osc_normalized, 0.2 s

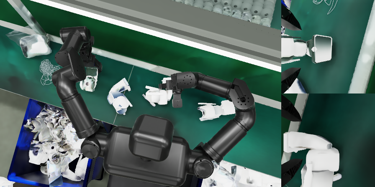R 408 -74 62, 20 7 -98, -27 96 1, 94. L 393 405 90, -28 1 -96, 11 -99 -5, 94. Camera 3 24 1422, 23 5 -97, 19 -98 0

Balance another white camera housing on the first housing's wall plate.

[-0.002, 0.000, -0.001, 0.000, 0.000, 0.000, -0.15, 0.000, 0.000, 0.000, 0.000, 0.000, 0.000, -1.00]
